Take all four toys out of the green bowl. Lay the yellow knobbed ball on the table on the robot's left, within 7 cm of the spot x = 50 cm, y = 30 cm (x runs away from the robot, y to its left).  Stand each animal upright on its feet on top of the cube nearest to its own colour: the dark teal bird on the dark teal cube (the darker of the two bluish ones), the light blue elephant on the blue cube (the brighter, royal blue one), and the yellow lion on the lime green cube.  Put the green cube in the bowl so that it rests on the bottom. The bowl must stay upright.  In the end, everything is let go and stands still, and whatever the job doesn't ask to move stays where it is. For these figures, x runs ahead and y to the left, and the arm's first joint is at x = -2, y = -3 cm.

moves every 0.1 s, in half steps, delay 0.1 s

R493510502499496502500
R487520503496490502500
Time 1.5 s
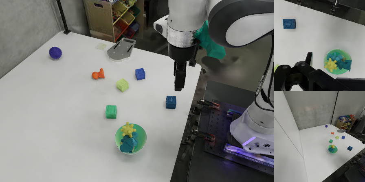C549 R535613360509600503486505401088e645523341

R470544508492478506500
R456564513488470511500
R459562512487472510500
R456568513487470510500
R450572510485466511500
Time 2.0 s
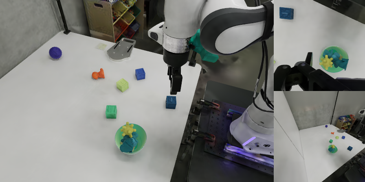C549 R531620361506600501498502400088e642522342

R452562507485470511500
R450568507485468511500
R445572509486466514500
R452564507487470513500
R451570509488468514500
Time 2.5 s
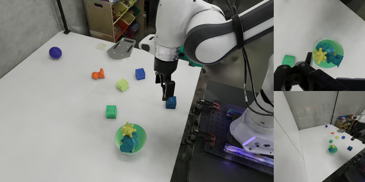C549 R522633364499600494520494402088e631519347

R447574510489464517500
R453566510490468515500
R450570513490468515495
R444574514490466518495
R449564512492470516500
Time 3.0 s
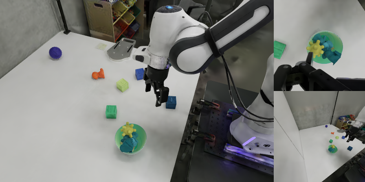C549 R515646365492599486540490409084e618519351

R446570515494468516500
R440574515495466519500
R443564515496470517500
R441570518497468519500
R438576518498466522500
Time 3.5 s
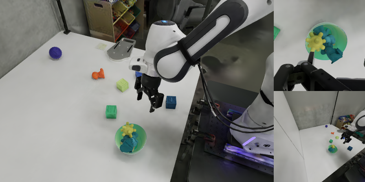C549 R508658366486597479559491420082e604521353

R442566517497470519500
R440572515499470520500
R442572514499470520500
R444568514499472520500
R456552515501480514500
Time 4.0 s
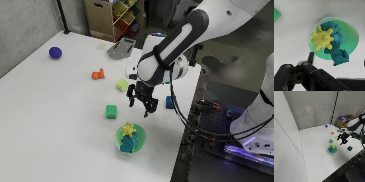C549 R501671367480594473574497433082e589526355

R461544512501486511500
R466536506501490508500
R467530502501494508500
R472528503501496508500
R473524504501496508500
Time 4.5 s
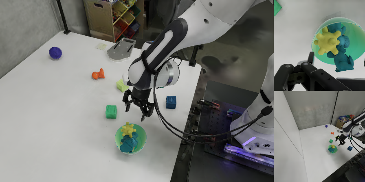C549 R497679366478593470580499440083e580531357

R476522506501496508500
R478520508502496507500
R478518508502498507500
R479518506501498506500
R481512507
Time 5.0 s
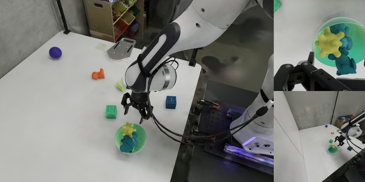C549 R495683365477592470581501442083e576533357

R482508509
R484502510
R485500508
R485500508
R487500510
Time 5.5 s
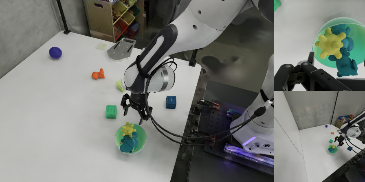C549 R495684365477592469582501442083e575534358

R488500508
R492502506
R496502502
hold
hold
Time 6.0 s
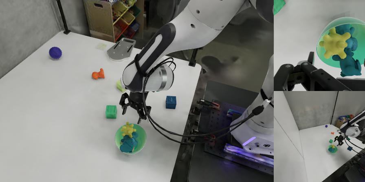C549 R493684367475592469581503442083e574535359

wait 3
R501506498
R498514496
R495532491499500502500
R490548487497500503500
R487556484
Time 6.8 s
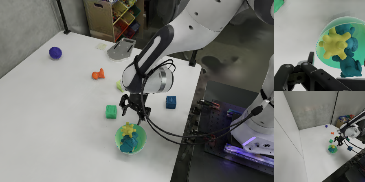C549 R493686365474592469581503442083e573536359

R485556487
R485542493
R484534494
R485526496
R488522495
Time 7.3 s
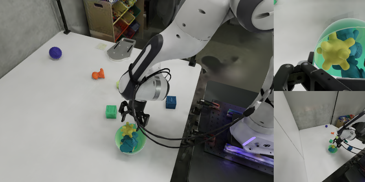C549 R491694363474591469581503442083e567542360

R490518497
R493518496
R493516496
R493518496
R493516496
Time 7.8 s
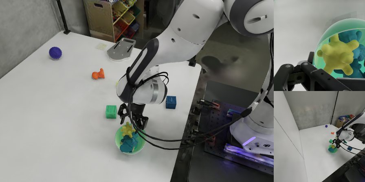C549 R490698362474591468581503442083e564544361

R493512499
R494506501
R496502502
hold
hold
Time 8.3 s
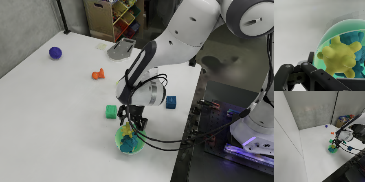C549 R489700361474591468581503442083e563546361

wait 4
R500500500500500500460
R500500500500500500460
R500500500500500500460
R500500500500500500460
R500500500500500500460
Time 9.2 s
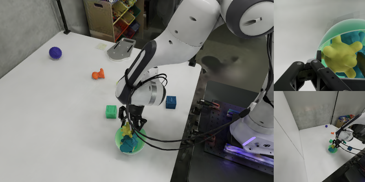C549 R489699361474591468581503442056e563546361

R500500500500500500460
R500500500500500500460
R500502500500500500460
R500502500500500500460
R500502500500500500460
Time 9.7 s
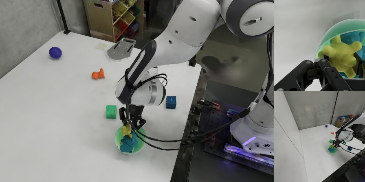C549 R489699361474591469581503442041e563545361

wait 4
R506494499
R508486499
R508464499
R508442499
R506406490510494498490
R504378480521488497490
R495376446532484496490
R486384413539480496490
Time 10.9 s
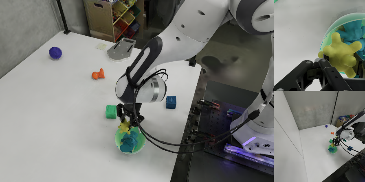C549 R486691362474593473584507446041e567541358

R485418396539482496490
R486448398537484497490
R490472419532486496490
R487494434532488496490
R480506439534488497490
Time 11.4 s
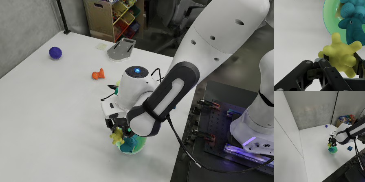C549 R480678342478597491591517462041e574536340

R474514444533490498490
R469530440533488498490
R465542439535488498490
R465544448535490498490
R465556455535490498490
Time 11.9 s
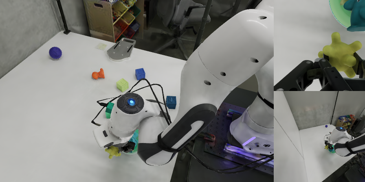C549 R476682328478597507594523476041e572541325

R468566460537488497490
R470564470537490497490
R473572480537490497490
R473574488538490498490
R477572494537490499490
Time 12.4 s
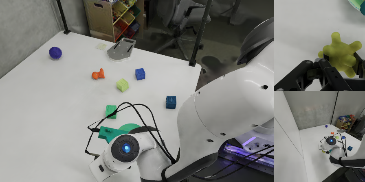C549 R472695319477595523596525491041e569555308

R479546503528494500490
R482538509524496502490
R484528513520500501490
R486522514518500500490
R488518514517502501490
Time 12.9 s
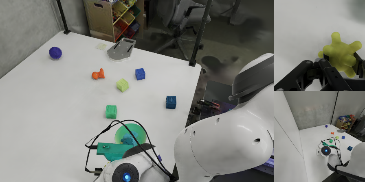C549 R470708317476591533597525502041e567568298

R491510511514502502490
R491504511512504502490
R492500509512504502490
R492498509509506502490
R494500510509506502490
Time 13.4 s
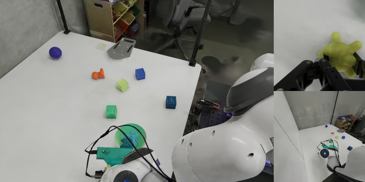C549 R470713317475590536597525505041e566573296

R494506510509506502490
R494506510507506504490
R494506510506506502490
R494506510506506502490
R494506510506506502490
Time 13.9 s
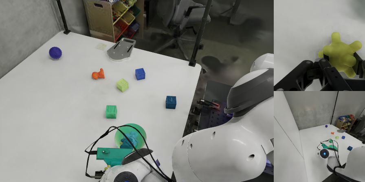C549 R470713317475590536597525504041e566574296

R494506510506506502490
R494506510506506502490
R494506510507504501490
R494506510507504501490
R494506510507504501490
R494506510506506502540
R494506510506506502540
R494506510506506502540
R494502510506506502539
R494494508506504502531
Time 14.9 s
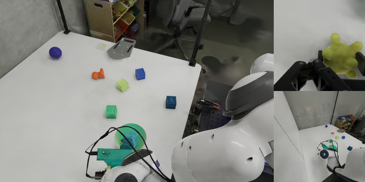C549 R470714317475589537597525504057e566575295

R495486506504504501522
R497484503503502500513
R502486501501502498505
R506490499
R510494498
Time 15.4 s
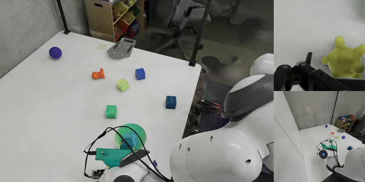C549 R468714319475588540597526503087e566577295

R508494496
R507496498
R507496501
R506498502
R506498502
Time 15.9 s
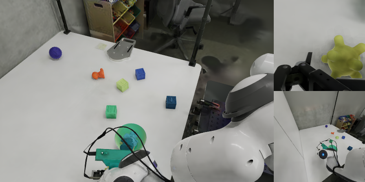C549 R469714318476588540597525503087e566576295

R506490499
R505480497
R508450491497498500500
R510422488
R514402496481500497500
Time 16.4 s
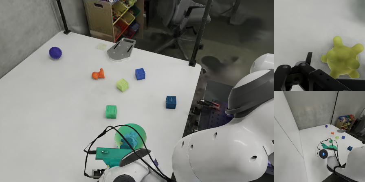C549 R469710318475588540597526503087e567572297

R522394505467502493500
R529400527455500491500
R534406544446500489500
R535414555442498491500
R538420560441498495500
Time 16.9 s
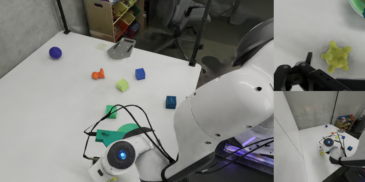C549 R473694321481596523598520496087e568553312

R538432563443498497481
R539440566444498498481
R526460547462498502484
R527470551464500499493
R533478551461500496500
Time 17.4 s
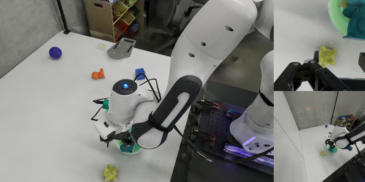C549 R479682335486599491599513489068e570538344

R526486535467500496500
R526484553464500496500
R528484560460500495500
R521488544467500496500
R519494549466500497500
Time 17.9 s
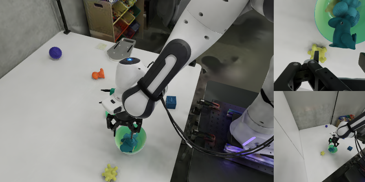C549 R486679344491595470599505487068e574535357

R514498543467500499500
R509500536467502499500
R498502530473502501500
R488514511479502503500
R480526493483502504500
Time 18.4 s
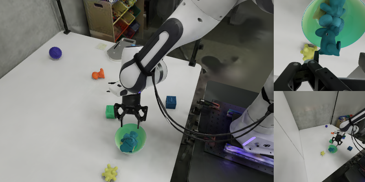C549 R493678354495589456599499486068e576535366

R477534484485502503500
R474536484487502503500
R473534488487502503500
R474532494489502504500
R473530495488502505500
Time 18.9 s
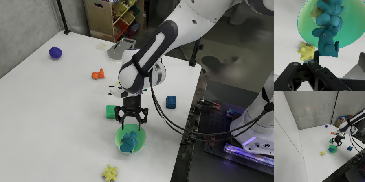C549 R494681351496588452599497486068e574537368

R474528497488504505500
R473524498489504504500
R474518499491504505500
R473514501492502506500
R474510499492502506500
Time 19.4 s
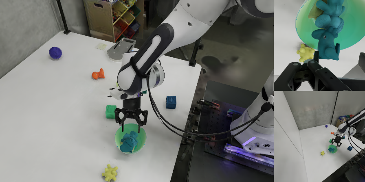C549 R494684351497587450599496486068e572539369

R476510501492504506500
R476510501493504505500
R479512503495502503500
R485510503
R492506501
